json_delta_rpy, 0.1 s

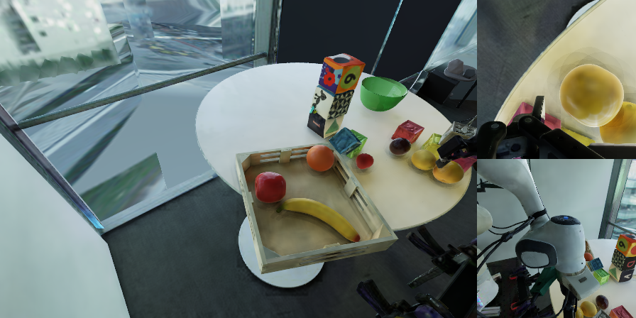R 344 -248 55, 11 -10 -99, 63 78 -1, 86. Camera 322 446 498, 58 -39 -72, -55 -83 0

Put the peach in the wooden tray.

{"arm": {"position": {"x": -0.1, "y": 0.2, "z": -3.5}, "grip": 0.99}}
